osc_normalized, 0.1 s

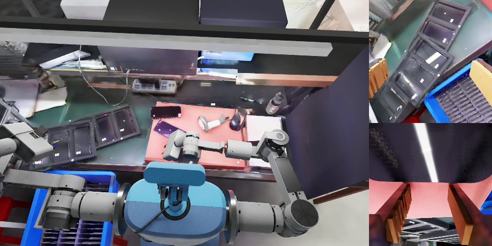R 327 96 73, 10 47 -88, -98 20 0, 31. L 218 485 418, 57 -3 -82, -52 -78 -34, 68. Camera -95 -32 1151, 48 3 -88, 6 -100 0

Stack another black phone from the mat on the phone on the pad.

[-0.014, -0.034, 0.002, -0.017, -0.005, 0.028, 0.09, 0.000, 0.000, 0.000, 0.000, 0.000, 0.000, -1.00]
